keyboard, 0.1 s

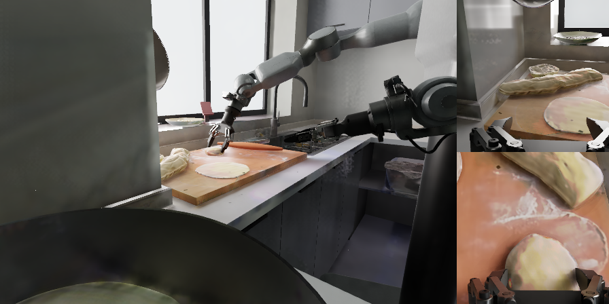R -58 217 1011, -40 88 -26, -71 -12 69, 78. L 153 95 594, -86 28 43, 45 1 89, 89. Camera 253, 0 22 98, 100 0 0

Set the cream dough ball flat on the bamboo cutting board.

R> d1 r9 e1 x1
